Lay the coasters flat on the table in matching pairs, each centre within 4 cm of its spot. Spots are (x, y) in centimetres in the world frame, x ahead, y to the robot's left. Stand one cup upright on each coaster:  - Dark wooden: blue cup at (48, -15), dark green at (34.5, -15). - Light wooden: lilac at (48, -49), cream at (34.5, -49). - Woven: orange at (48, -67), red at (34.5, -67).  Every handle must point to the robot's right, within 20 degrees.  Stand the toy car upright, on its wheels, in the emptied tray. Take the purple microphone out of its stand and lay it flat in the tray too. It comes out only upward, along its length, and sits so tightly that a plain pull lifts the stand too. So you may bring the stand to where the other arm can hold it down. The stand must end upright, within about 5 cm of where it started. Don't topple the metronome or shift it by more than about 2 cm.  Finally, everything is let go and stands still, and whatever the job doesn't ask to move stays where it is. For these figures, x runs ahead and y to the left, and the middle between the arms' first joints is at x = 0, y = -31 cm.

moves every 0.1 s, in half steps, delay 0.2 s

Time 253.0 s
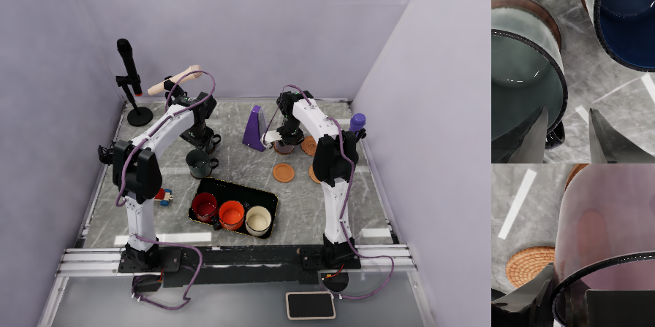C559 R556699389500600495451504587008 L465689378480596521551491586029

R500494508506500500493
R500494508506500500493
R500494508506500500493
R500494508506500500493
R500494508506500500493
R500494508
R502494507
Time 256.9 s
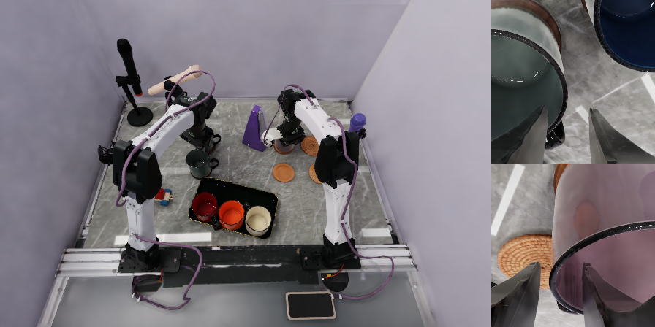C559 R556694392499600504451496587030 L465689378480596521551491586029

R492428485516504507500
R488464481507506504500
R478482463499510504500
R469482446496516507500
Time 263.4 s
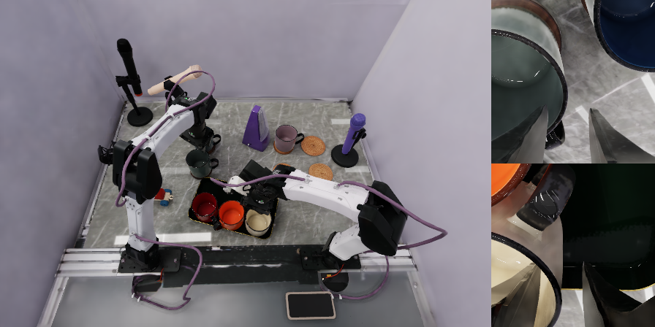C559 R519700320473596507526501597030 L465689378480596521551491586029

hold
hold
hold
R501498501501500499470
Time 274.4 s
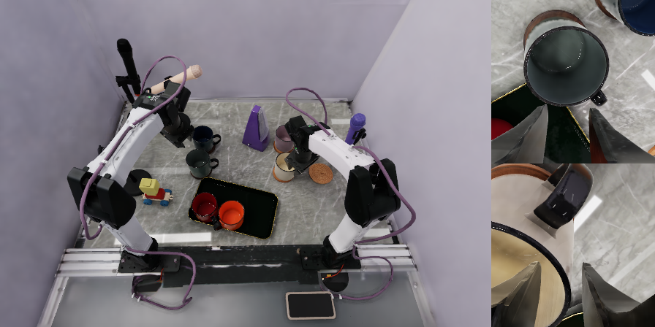C559 R555695359520596521560505420030 L451665367485591539566480572029

R501440493520500508500 L434450430510532515500
R503452491516500507500 L447464439506530514500
R498466490507498504500 L449478441502532516500
R495472490500496500500 L447486442501532517500
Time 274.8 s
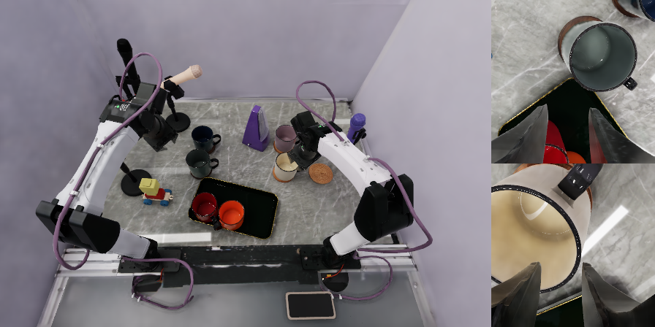C559 R555684359515593533560518422030 L440654357485586549576478562029

R495478490496494499500 L447492445498532517500
R488478489496490499500 L444490442501532517500
R484482488494488497500 L442490445501534517500
R481488482491484497500 L445496448499532516500
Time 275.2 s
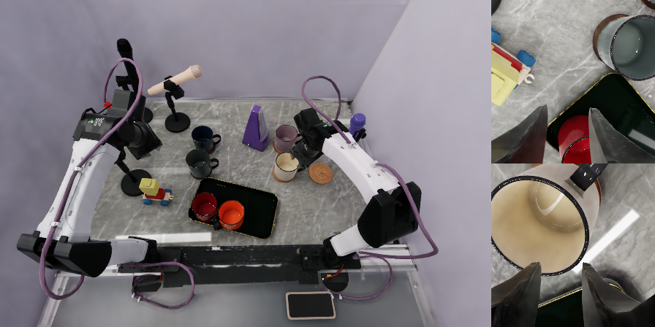C559 R555679360514592536560521423030 L431650348484583553583483553029

R468490481490476496500 L446490449502532518500
R454494479489468495500 L450488448505534518500
R450500478487466493500 L455490452505532518500
R443508476484460493500 L457486446509532522500
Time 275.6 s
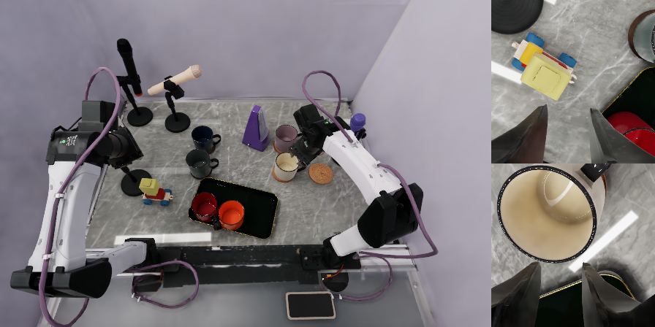C559 R552676359512592537565521427030 L421647339482580557589489544029

R443512474483456492500 L460482446512534525500
R450514475486460492500 L469488457511530524500
R443516474486456492500 L484492479508526515500
R437518471486454492500 L502500504502522507500
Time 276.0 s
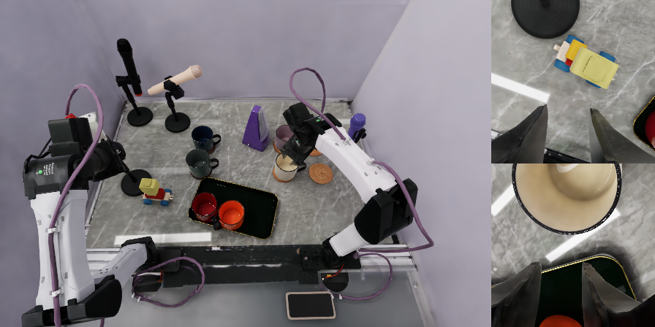C559 R544675358508593536577517438030 L412644328477574564593497537029

R427520470484448491500 L506506520499518501500
R421524467484444491500 L505510521497512500500
R421526464485442489500 L503508520499510499500
R424526461485442489500 L503506520500508497500
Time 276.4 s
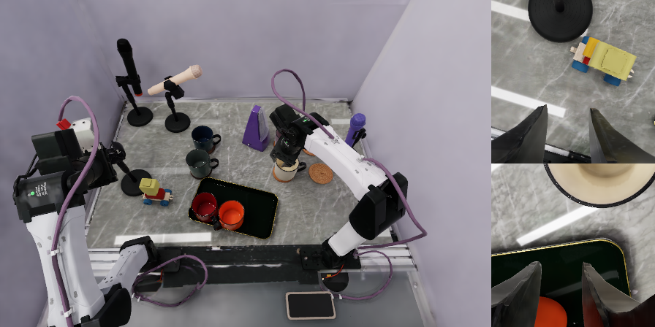C559 R534676355504594534588513455030 L412642325478571567595500531029

R422524460487442491500 L503504520500508497500
R422524460487442491500 L502500516
R421524462487442491500 L499496510
R419524460488442489500 L497494506
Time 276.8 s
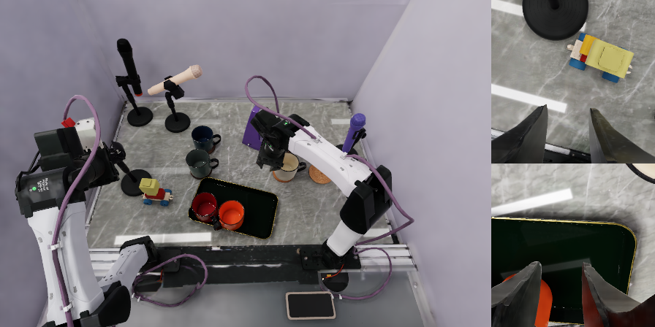C559 R522678351498595532597509479030 L412644327482573565596500528029

R418520462488442489500 L497494503
R419518460488442489500 L499496501
R419514460490442490500
R422512460491442489500
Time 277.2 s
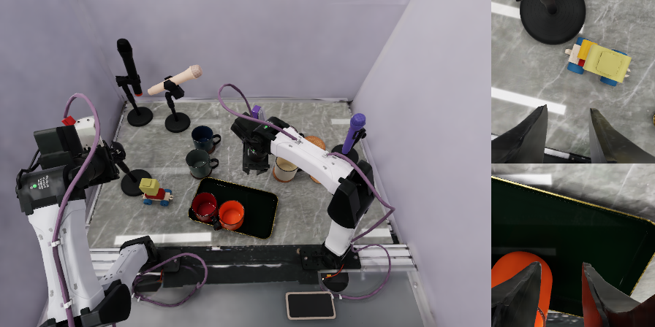C559 R509679347493596529600505505030 L412643328482572567596499527029

R424510459493442490500
R426508459493442490500
R429508456493442490500
R433508454494442489500
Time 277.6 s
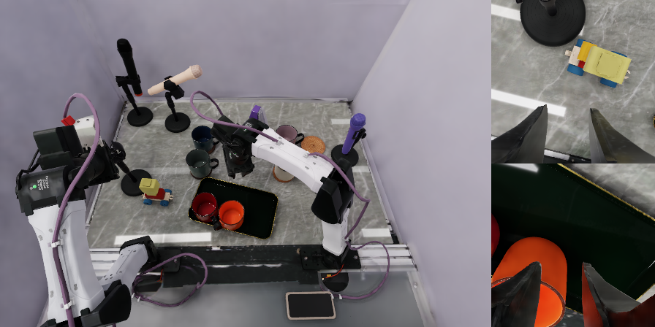C559 R496678344488596526595504530030 L412643328482572567596499527029

R436512451494440489500
R439518448494440489500
R443526450495442490500
R449530452495448490500
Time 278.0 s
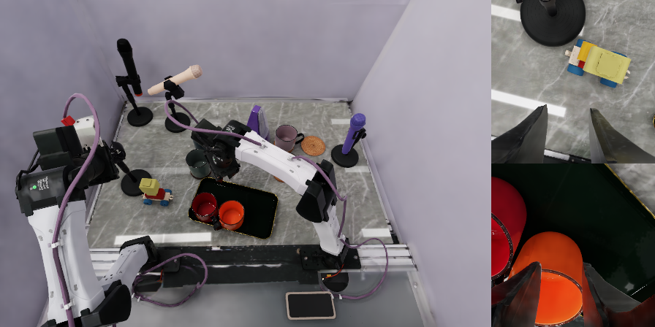C559 R485677339483596524585502553030 L412643328482572567596499527029

R460532457495456490500
R468534467496464493500
R475536471496472493500
R479536475496476496500
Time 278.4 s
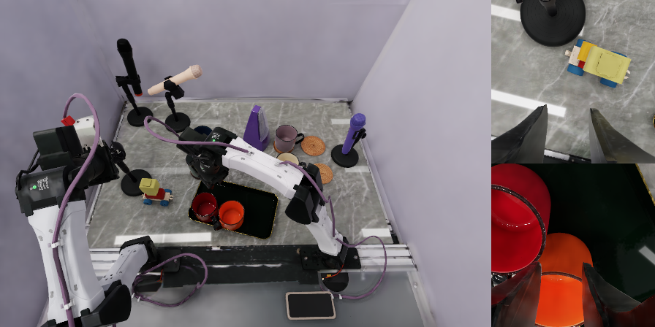C559 R478679335480596521572500569030 L412643328482572567596499527029

R481532479496482496500
R482534481496484496500
R484540482496488496500
R484544482494488497500
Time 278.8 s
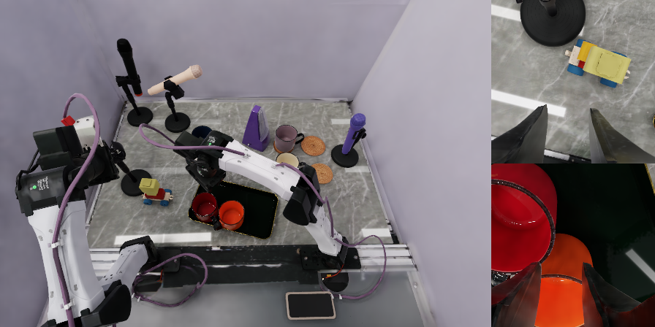C559 R477680333480596519567499574030 L412643328482572567596499527029

R484548482494488497500
R485548481494490497500
R487540482494490497500
R487534482496492499500
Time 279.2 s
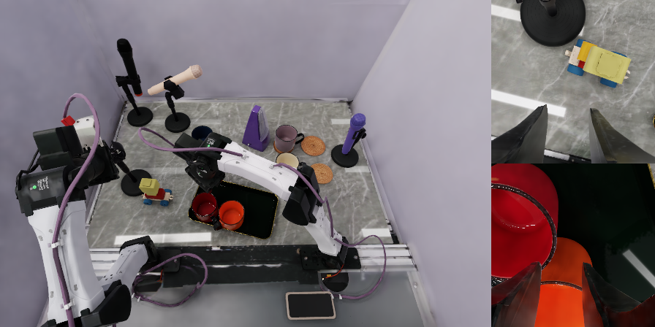C559 R477683333480596519566499575030 L412643328482572567596499527029

R488528483496492499500
R490528482496492496500
R491524483496492496500
R492524482496492496500
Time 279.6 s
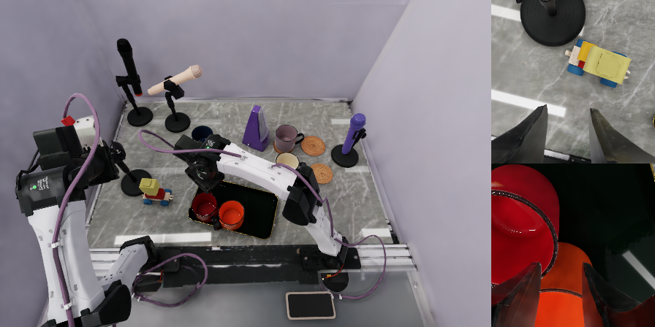C559 R476684333479596519566499575030 L412643328482572567596499527029

R492524485496492496500
R495520490497496497500
R498514496
R501508499
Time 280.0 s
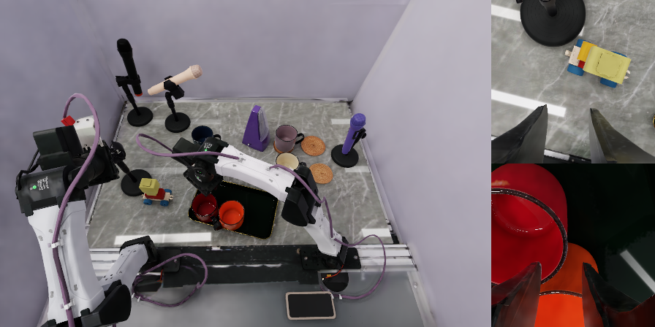C559 R475686331480596517563500577030 L412643328482572567596499527029

hold
hold
hold
hold
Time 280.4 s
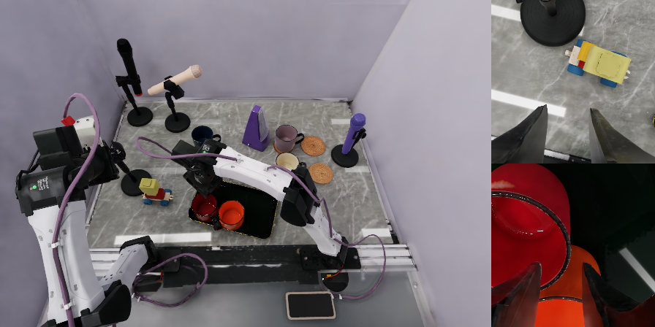C559 R475687331480597516563500577030 L412643328482572567596499527029

R507520501
R510536501
R513544501
R503512506503500508500
R492492512506500514500
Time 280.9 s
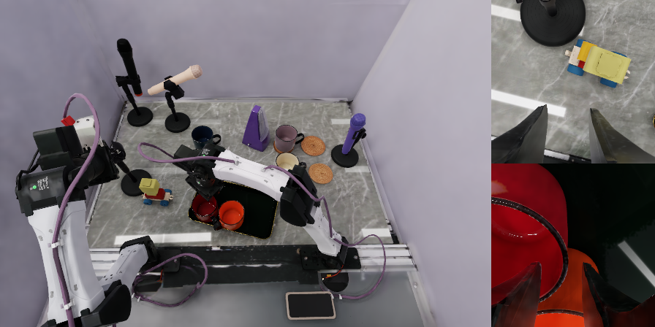C559 R478696330486598514563498578030 L412643328482572567596499527029

R486482515508500515500
R491480513508500515500
R492478512506502514500
R495476511505502513500
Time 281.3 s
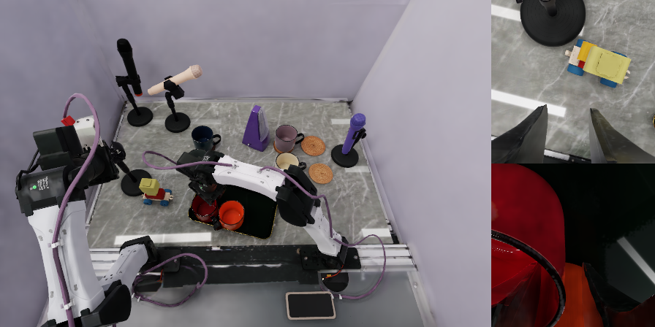C559 R477702330485598514563499578030 L412643328482572567596499527029

R492474512505502513500
R493476510506502511500
R496480507505500510500
R497476509505502510500
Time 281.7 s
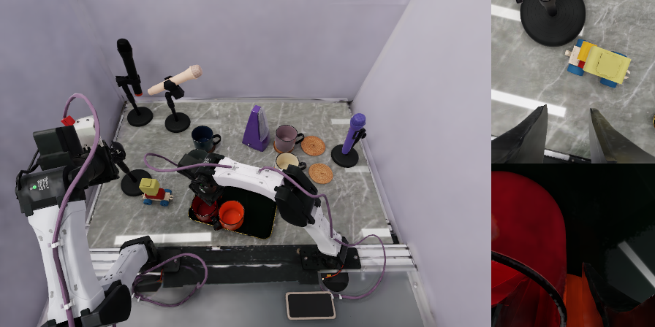C559 R477704330484598514563499578030 L412643328482572567596499527029

R496470510505502510500
R496464510505502510500
R496462510505502510500
R497462509505502510500
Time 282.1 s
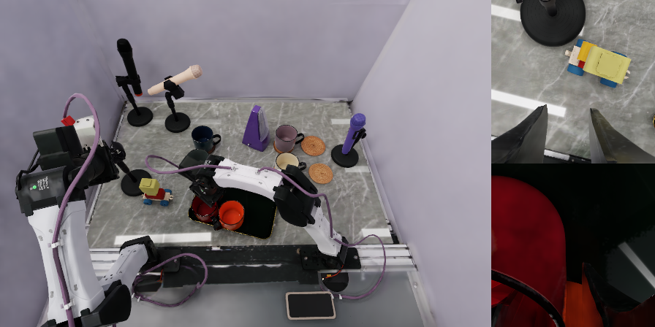C559 R477706330483598514563499578030 L412643328482572567596499527029

R497462509505502510500
R497466506504500507500
R497474506503500506500
R499490504
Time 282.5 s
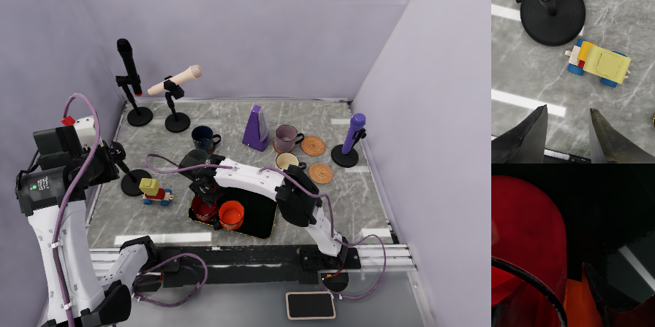C559 R477702330481597516563500578030 L412643328482572567596499527029

hold
R500502503
hold
hold
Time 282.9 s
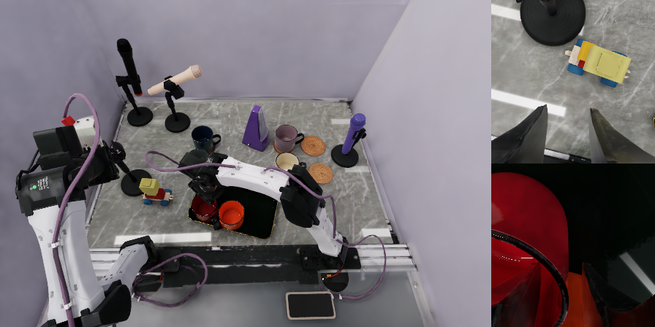C559 R476700330479596516562500578030 L412643328482572567596499527029

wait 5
R501504501
R503506500
R504506498
R504506498
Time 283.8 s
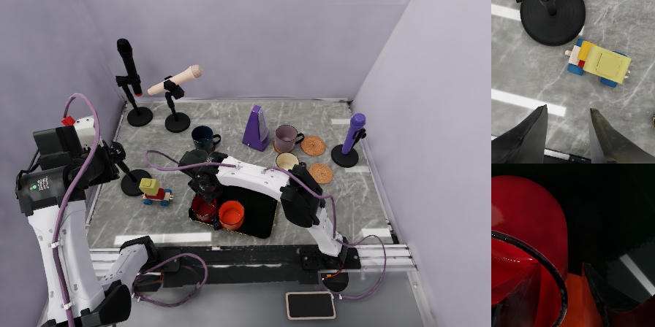C559 R476700330479596516563500578030 L412643328482572567596499527029

R504506498
R503506497
R501506499
R501506499499500499470
R501506499499500499470
R501506499499500499482
R501506499499500499495
R501506499499500499495
